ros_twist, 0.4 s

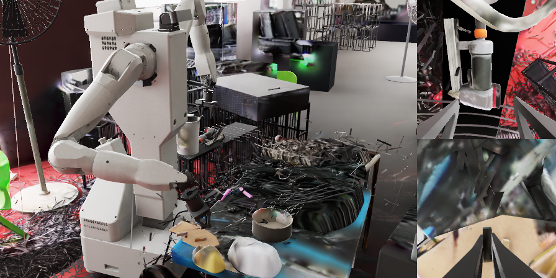R 409 -383 546, 31 27 -91, 67 -74 1, 10. L 50 567 659, -3 -16 -99, -99 17 1, 66. Camera 889 -1653 1381, -33 88 -34, 94 35 0

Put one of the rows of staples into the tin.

right_twist: {linear: {x: 0.006, y: -0.005, z: 0.016}, angular: {x: 0.00, y: 0.00, z: 0.00}}
right_gripper: {position: 0.007}
left_twist: {linear: {x: 0.000, y: 0.000, z: 0.000}, angular: {x: 0.00, y: 0.00, z: 0.00}}
left_gripper: {position: 0.066}
